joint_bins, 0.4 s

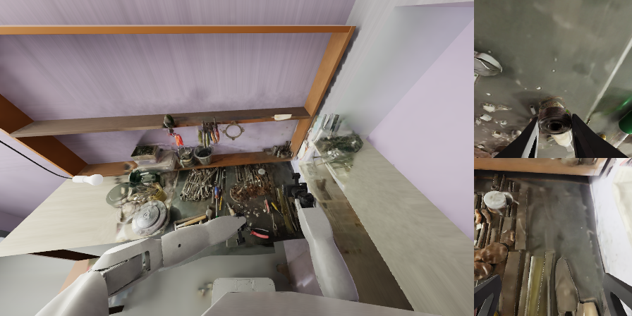R joints 5 -8 0 98 0 -40 0, 601 -284 200, 79 -8 -61, 1 -99 14, 89. L joints 28 34 -78 -94 -72 -7 68, 418 61 61, 24 6 -97, -23 97 0, 29. Torso joints -52. Base. Camera 155 61 924, 69 0 -73, 0 -100 0

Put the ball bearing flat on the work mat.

128 128 128 128 128 128 128 253 109 125 138 120 129 176 147 69 128 128 128 128
